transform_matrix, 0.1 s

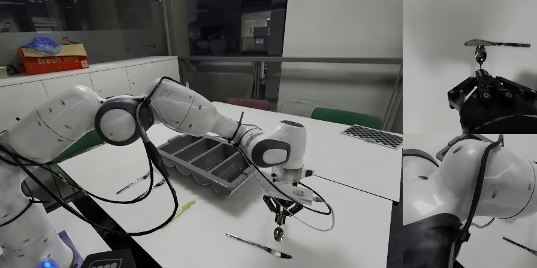R 582 -464 53, -14 -5 -99, -30 95 -1, 7. Camera 35 -645 639, 66 63 -42, 67 -74 -6
matrix: -0.943 -0.302 -0.140 0.582 -0.298 0.953 -0.050 -0.464 0.148 -0.005 -0.989 0.053; gripper: 0.007

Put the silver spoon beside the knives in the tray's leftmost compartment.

matrix: -0.951 -0.268 -0.156 0.584 -0.266 0.963 -0.036 -0.414 0.160 0.007 -0.987 0.092; gripper: 0.000
